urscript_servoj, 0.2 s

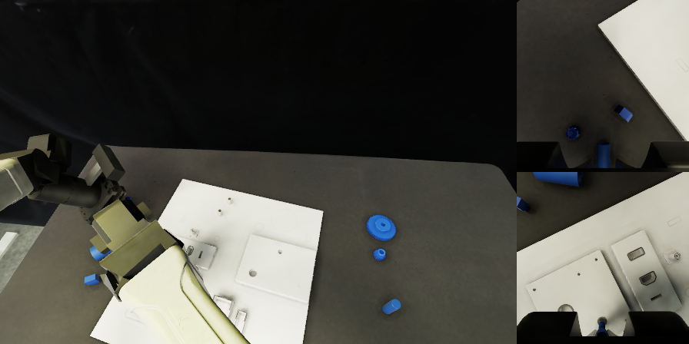R joints 52 137 123 -55 -1 -1, 316 152 49, 22 29 -93, 80 -60 0, 10. L joints 19 132 107 -50 27 60, 472 364 18, 36 -36 -86, -71 -71 0, 26. Camera 198 -25 569, 62 9 -78, 10 -99 -3
servoj([0.9049, 2.3871, 2.1392, -0.9520, -0.0100, -0.0261]) # right
rq_move(222) # right
servoj([0.3295, 2.3011, 1.8592, -0.8720, 0.4788, 1.0499]) # left
rq_move(166) # left

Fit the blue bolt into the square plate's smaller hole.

servoj([0.9052, 2.3997, 2.1521, -0.9510, -0.0089, -0.0229]) # right
rq_move(255) # right
